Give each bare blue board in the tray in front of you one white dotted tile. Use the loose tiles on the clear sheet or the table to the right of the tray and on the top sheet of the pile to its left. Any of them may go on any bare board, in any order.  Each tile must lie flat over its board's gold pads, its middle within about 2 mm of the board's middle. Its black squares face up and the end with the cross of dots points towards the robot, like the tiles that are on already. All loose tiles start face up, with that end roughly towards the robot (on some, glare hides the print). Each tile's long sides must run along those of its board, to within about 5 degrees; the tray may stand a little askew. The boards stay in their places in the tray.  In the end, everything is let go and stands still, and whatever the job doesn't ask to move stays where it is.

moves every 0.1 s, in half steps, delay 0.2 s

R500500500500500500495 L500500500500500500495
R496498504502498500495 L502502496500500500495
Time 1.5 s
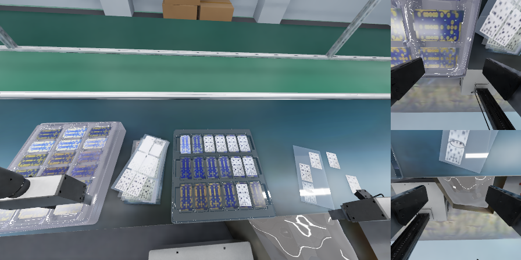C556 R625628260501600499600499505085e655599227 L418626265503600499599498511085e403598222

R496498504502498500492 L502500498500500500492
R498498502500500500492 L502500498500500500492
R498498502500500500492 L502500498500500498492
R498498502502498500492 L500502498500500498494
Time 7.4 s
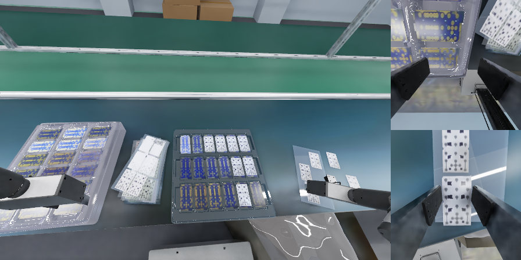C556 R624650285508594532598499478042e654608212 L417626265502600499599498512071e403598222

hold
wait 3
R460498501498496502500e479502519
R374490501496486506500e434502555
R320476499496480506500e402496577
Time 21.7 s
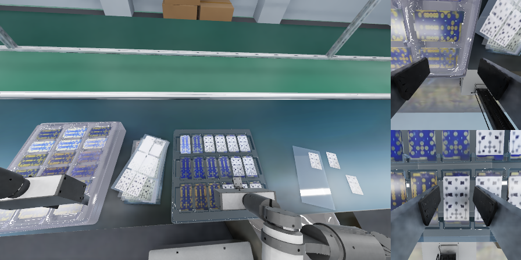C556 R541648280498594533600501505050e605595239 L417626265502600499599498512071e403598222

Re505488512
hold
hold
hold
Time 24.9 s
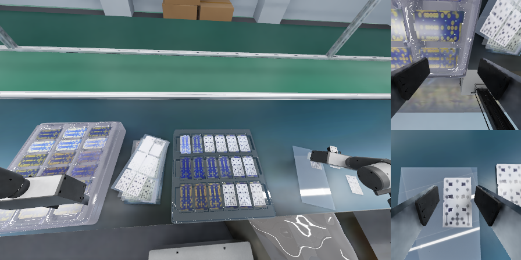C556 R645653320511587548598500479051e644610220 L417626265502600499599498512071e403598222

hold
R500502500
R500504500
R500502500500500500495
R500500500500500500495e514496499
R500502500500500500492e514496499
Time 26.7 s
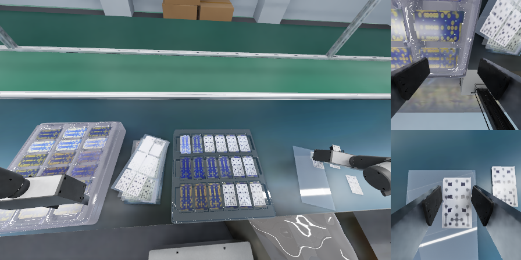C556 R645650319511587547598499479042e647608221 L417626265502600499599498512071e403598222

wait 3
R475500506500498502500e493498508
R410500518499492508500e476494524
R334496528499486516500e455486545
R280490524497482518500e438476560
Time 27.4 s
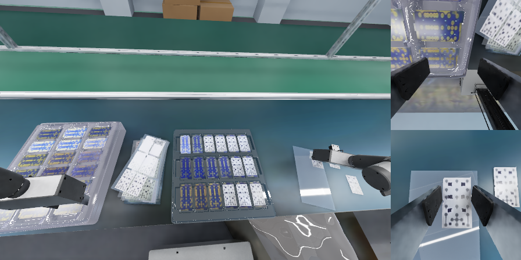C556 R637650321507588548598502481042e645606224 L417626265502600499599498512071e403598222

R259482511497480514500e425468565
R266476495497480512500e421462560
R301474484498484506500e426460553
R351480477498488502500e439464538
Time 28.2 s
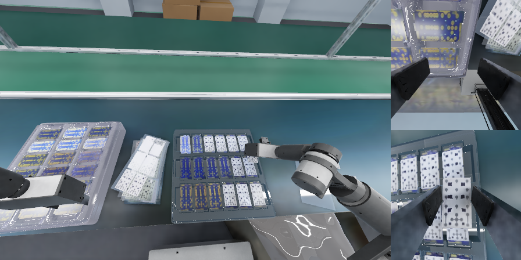C556 R567644320487589544599515499042e623596241 L417626265502600499599498512071e403598222

hold
hold
R484500497498498502500e494496504
R441502486498496500500e473486512
R396506472500494498500e451472518
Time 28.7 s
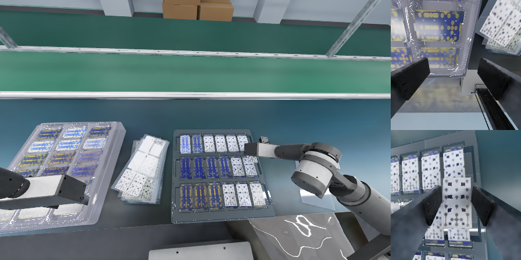C556 R566644321487589544599515499042e620594242 L417626265502600499599498512071e403598222

R371508461502492498500e434464519
R369508454504492494500e425458517
R381508455507494492500e421454512
R402506463509496493500e427456505
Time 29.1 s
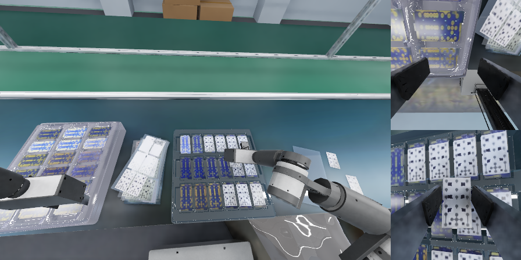C556 R538646312487589545599512504042e608587246 L417626265502600499599498512071e403598222

R434502475508498495500e444464500
R461500487506500496500e466478500
R484500495e484492499
hold
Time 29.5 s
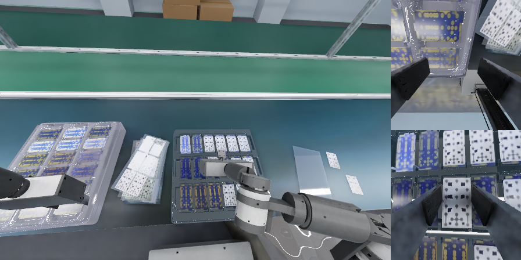C556 R525646307490587549599509505042e597581247 L417626265502600499599498512071e403598222

hold
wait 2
R500508500e500506498
R500520498e499514492
R500522496e499516490
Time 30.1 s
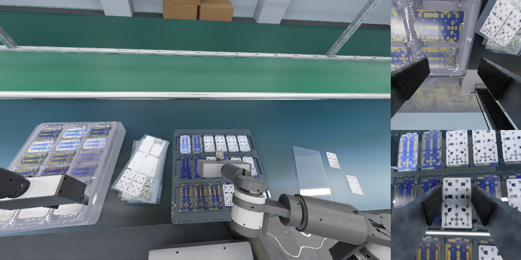C556 R525646308490586549600509505042e596581246 L417626265502600499599498512071e403598222

R500512496e498510494
hold
hold
hold
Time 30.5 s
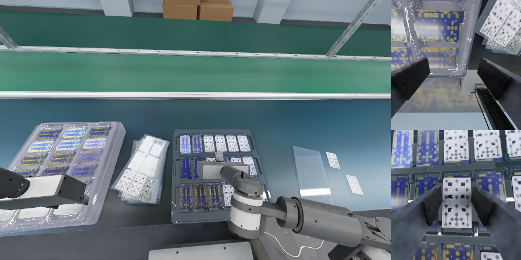C556 R525649307490586549600509505042e596582245 L417626265502600499599498512071e403598222

hold
R500500500500500500514
hold
R500500500500500500495
R500500500500500500492
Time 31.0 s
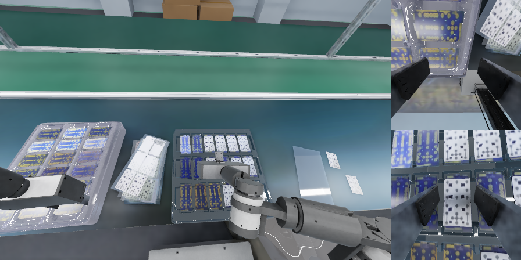C556 R525649307490586549600509505056e596583245 L417626265502600499599498512071e403598222

hold
hold
hold
hold
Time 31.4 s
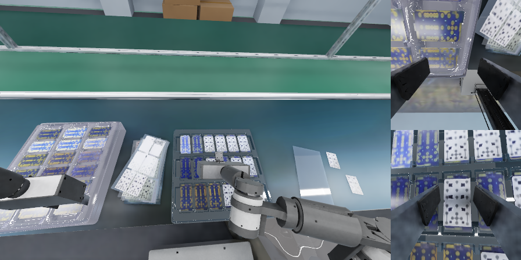C556 R525649307490586549600509505048e596582245 L417626265502600499599498512071e403598222

R500490500
R500480500
R500474502
R500472502
R500472500
R500474500
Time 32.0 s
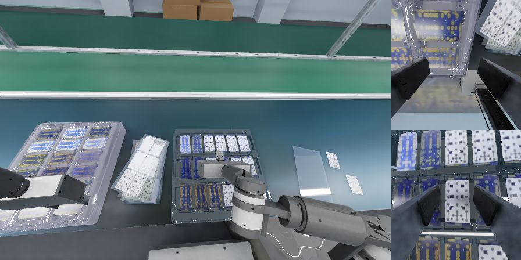C556 R525645307490587549600508504048e596581246 L417626265502600499599498512071e403598222

R500478500
R500488500e496506496
Re496510494
hold
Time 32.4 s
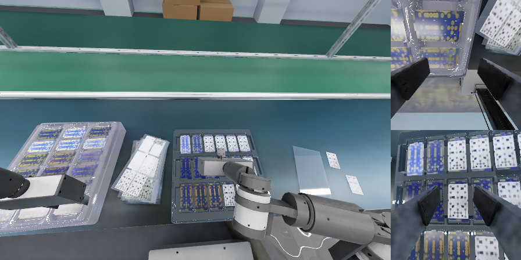C556 R525639308490586550599509505048e596580247 L417626265502600499599498512071e403598222

hold
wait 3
R517502509498502500500e510504503
R560510530494504498500e533510508
R616518557490508495500e563520513
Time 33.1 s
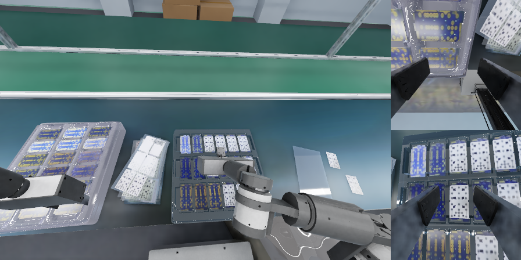C556 R525640308490587549599509505048e599581247 L417626265502600499599498512071e403598222

R663522570486512497500e587526510
R693524570484514497500e602526505
R706522561486514497500e604524500
R693516544490512499500e597520491
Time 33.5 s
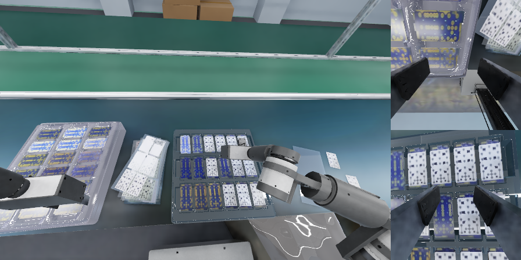C556 R563644323497592540600505496048e616585248 L417626265502600499599498512071e403598222

R662510530492512499500e579514488
R597504515496508500500e545506491
R538502505e518504495
R508500501
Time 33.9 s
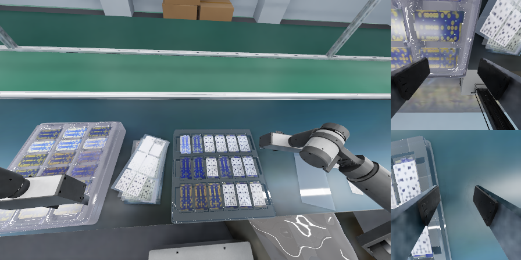C556 R592646328500593536599505489048e629588247 L417626265502600499599498512071e403598222

hold
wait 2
R532504502498502500500e516502495
R618510509496506500500e555508484
R718512506494510498500e599512465
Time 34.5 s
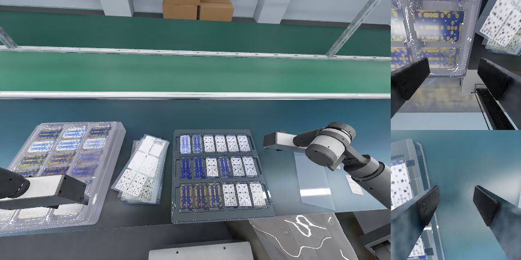C556 R594647328499594535599505490048e635589245 L417626265502600499599498512071e403598222

R785504491496516498500e622510449
R797492471500518496500e623504437
R752480458502514494500e601496441
R663480466500508496500e563492460
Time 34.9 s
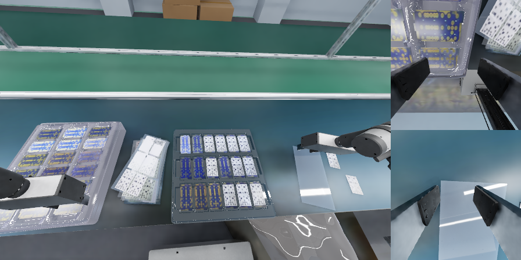C556 R648647326504594533598502481048e652590238 L417626265502600499599498512071e403598222

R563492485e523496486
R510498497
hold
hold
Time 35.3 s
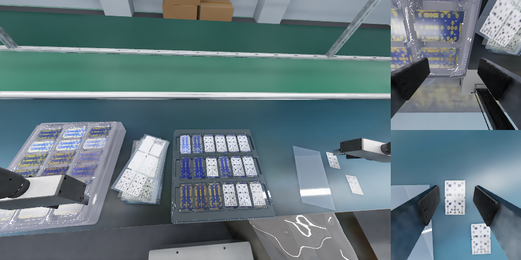C556 R669645321507594533597501477048e663590231 L417626265502600499599498512071e403598222

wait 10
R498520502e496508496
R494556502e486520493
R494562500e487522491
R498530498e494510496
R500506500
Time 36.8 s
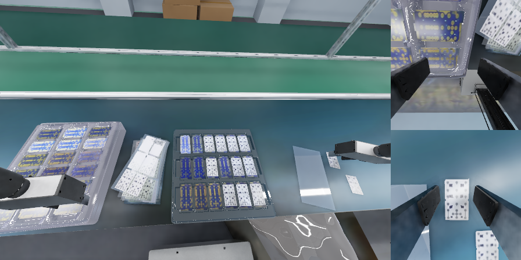C556 R668654321507594532597500478048e661592230 L417626265502600499599498512071e403598222

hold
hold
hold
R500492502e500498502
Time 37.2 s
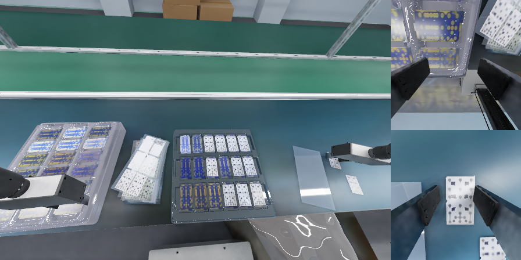C556 R668654322507594532598500478048e661592230 L417626265502600499599498512071e403598222

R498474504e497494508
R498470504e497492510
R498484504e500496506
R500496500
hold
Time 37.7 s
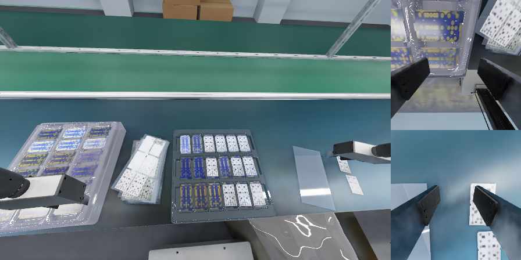C556 R668650322507594532597500478048e661592231 L417626265502600499599498512071e403598222

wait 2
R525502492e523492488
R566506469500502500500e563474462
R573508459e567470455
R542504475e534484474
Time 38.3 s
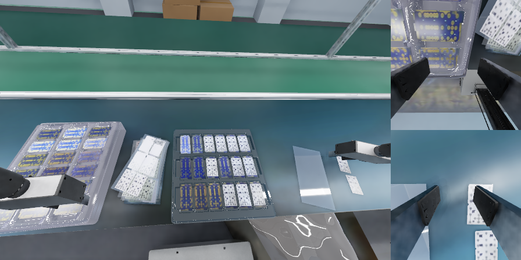C556 R673650320507594533598501478048e664590229 L417626265502600499599498512071e403598222

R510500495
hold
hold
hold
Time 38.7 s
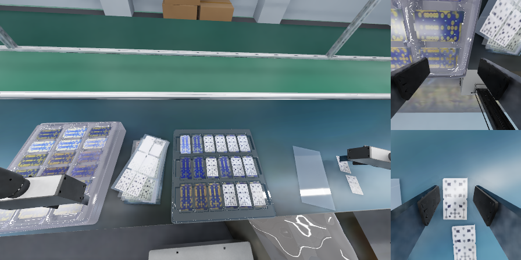C556 R679650317507594533597500477048e671587225 L417626265502600499599498512071e403598222

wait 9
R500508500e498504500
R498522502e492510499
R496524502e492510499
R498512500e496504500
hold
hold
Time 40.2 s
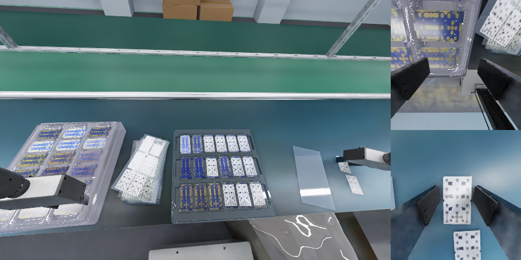C556 R678654317507594533597500477048e670588225 L417626265502600499599498512071e403598222

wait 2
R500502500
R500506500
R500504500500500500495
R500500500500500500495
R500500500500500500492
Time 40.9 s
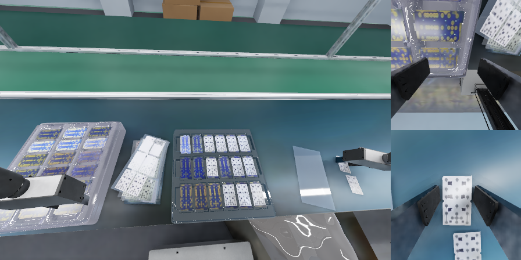C556 R678655317507594533597501477045e669589225 L417626265502600499599498512071e403598222

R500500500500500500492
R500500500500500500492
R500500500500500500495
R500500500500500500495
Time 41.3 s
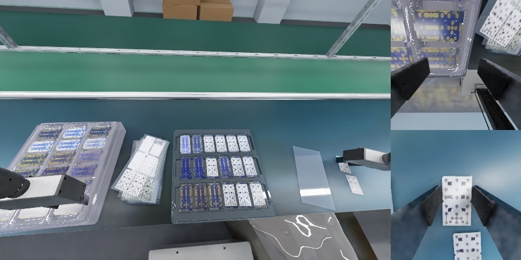C556 R678655317507594533597501477042e669589225 L417626265502600499599498512071e403598222

R500488500500500500506
R500476500
R498474500e518474501
R500472500e522472500
